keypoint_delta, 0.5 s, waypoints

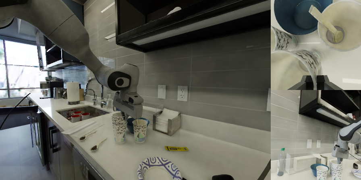R -59 208 587, -15 98 13, 71 20 -67, 4. Camera 360, 0 9 100, 100 0 0

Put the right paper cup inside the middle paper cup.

R499517499498498505505500500
